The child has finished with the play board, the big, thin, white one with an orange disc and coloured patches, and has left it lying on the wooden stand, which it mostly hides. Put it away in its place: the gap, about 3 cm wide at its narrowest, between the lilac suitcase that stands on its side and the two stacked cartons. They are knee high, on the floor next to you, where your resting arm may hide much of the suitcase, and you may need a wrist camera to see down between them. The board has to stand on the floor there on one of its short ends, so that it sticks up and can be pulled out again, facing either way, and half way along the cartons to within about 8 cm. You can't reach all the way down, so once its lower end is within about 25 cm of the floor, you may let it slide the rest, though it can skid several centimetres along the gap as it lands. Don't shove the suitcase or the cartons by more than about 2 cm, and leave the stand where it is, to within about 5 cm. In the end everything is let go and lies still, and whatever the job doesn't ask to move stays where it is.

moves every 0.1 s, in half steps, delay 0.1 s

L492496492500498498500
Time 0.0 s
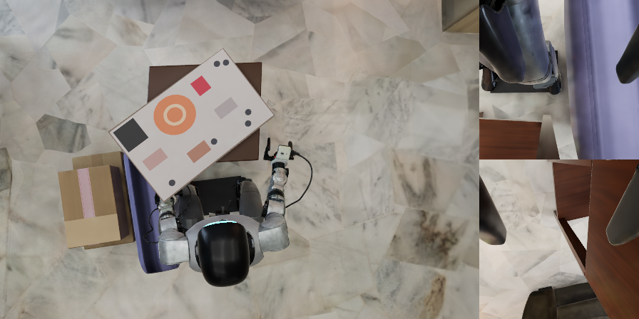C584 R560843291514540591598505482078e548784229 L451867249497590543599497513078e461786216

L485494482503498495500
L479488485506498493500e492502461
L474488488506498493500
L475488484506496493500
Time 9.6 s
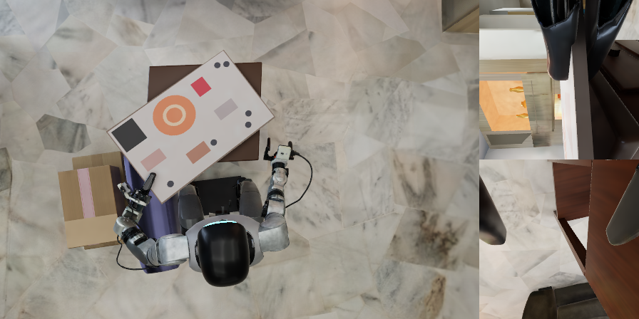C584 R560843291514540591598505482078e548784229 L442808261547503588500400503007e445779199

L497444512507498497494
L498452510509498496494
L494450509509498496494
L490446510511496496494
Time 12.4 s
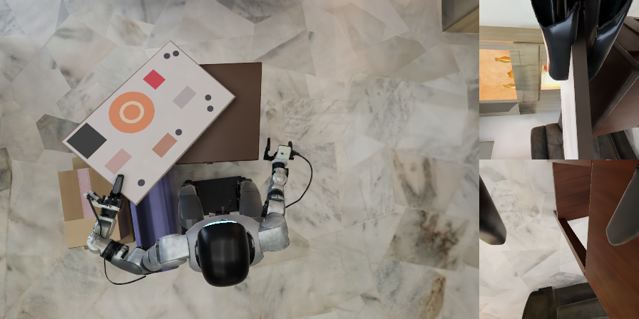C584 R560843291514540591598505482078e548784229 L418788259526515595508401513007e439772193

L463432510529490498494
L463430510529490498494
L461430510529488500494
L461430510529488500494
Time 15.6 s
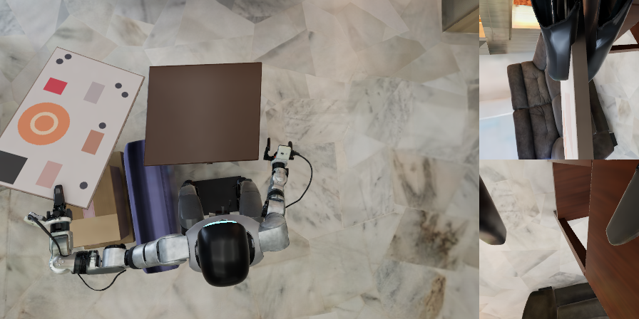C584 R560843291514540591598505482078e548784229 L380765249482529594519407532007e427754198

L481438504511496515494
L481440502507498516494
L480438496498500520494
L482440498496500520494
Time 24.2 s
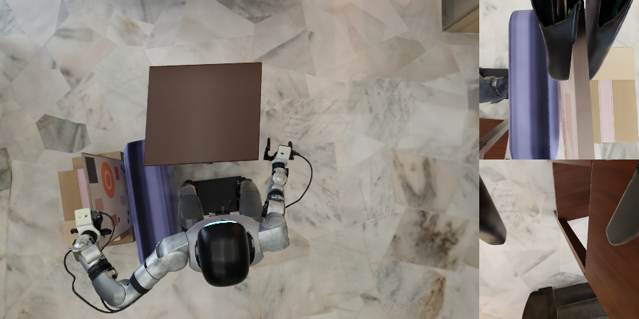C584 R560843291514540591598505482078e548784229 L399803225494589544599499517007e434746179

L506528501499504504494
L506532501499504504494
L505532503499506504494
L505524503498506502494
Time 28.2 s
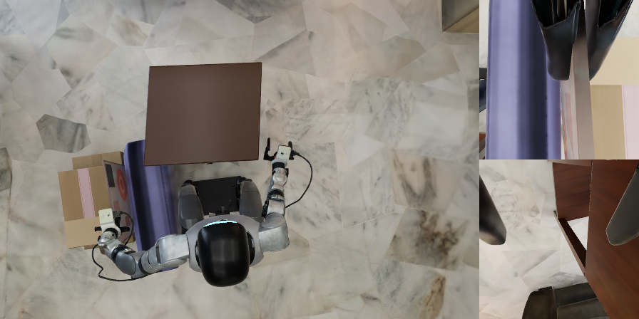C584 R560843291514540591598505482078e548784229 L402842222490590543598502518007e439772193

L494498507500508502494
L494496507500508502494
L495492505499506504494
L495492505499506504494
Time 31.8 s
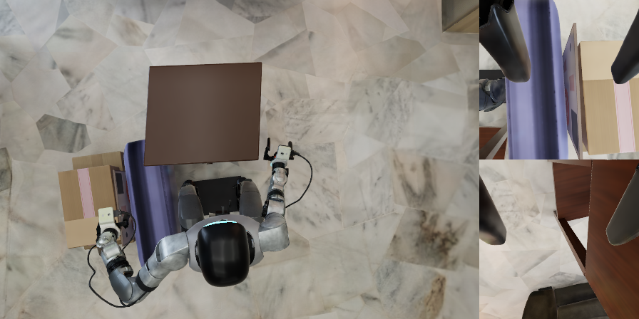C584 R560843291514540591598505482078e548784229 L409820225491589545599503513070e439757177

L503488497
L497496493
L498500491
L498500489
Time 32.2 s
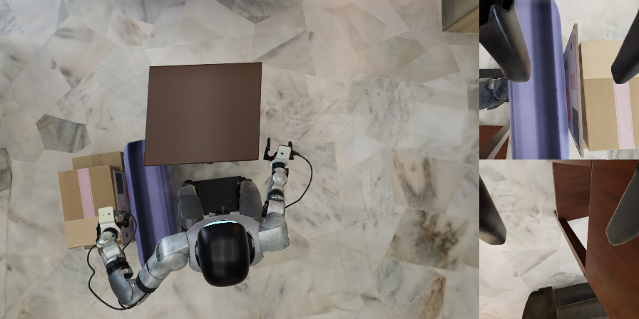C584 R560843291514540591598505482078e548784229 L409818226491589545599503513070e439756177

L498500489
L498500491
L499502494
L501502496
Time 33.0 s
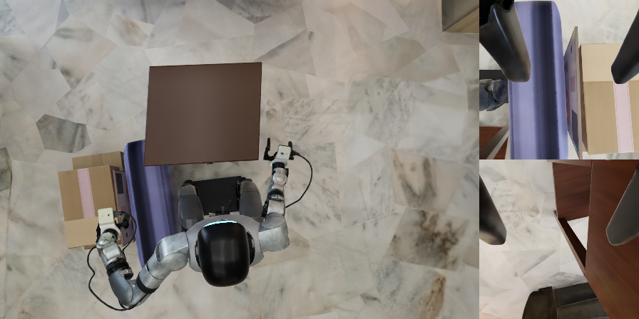C584 R560843291514540591598505482078e548784229 L409818225491589544599503514070e439756176

hold
hold
hold
hold
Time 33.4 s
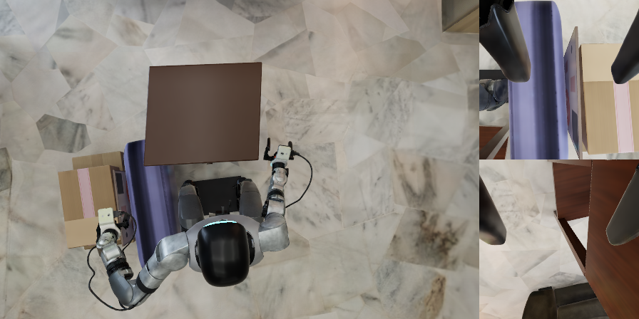C584 R560843291514540591598505482078e548784229 L409818225491589544599503514070e439756176

hold
hold
hold
hold
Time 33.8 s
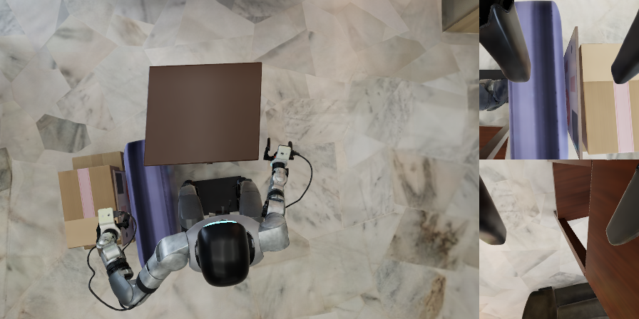C584 R560843291514540591598505482078e548784229 L409818225491589544599503514070e439756176

hold
hold
hold
hold
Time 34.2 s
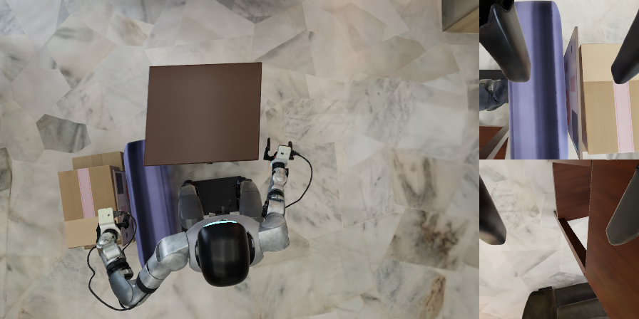C584 R560843291514540591598505482078e548784229 L409818225491589544599503514070e439756176

done
